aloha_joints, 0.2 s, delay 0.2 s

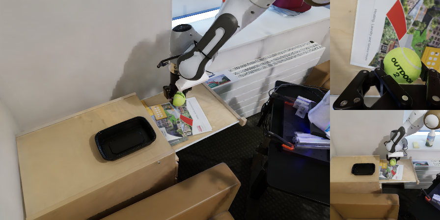R joints 19 41 -14 -113 21 152 28, 599 46 28, 0 1 -100, 64 77 1, 65. Camera 376 780 762, 25 -64 -72, -93 -36 0
[0.339, 0.710, -0.246, -1.973, 0.369, 2.647, 0.487, 0.72]

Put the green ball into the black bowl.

[0.492, 0.670, -0.294, -1.819, 0.287, 2.446, 0.698, 0.28]
